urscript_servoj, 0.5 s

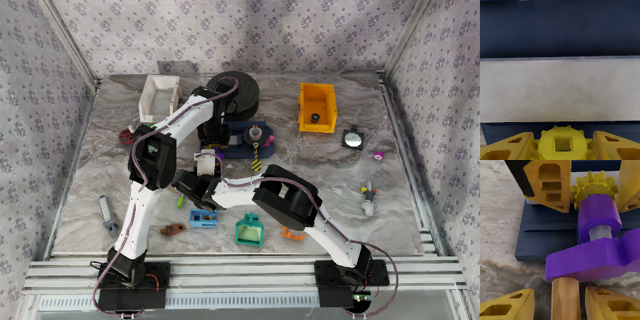R joints 64 134 85 -5 50 46, 340 108 23, 86 1 -51, 1 -100 -1, 29. L joints -30 136 117 -70 0 -28, 411 85 39, 2 1 -100, 0 -100 -1, 32. Camera -161 -6 947, 49 1 -87, -1 -100 -1
servoj([1.1256, 2.3308, 1.4917, -0.0833, 0.8770, 0.7975]) # right
rq_move(176) # right
servoj([-0.5209, 2.3746, 2.0484, -1.2182, -0.0052, -0.4849]) # left
rq_move(168) # left

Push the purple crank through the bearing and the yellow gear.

rq_move(201) # right
servoj([-0.5209, 2.3755, 2.0484, -1.2085, -0.0039, -0.4849]) # left
rq_move(200) # left
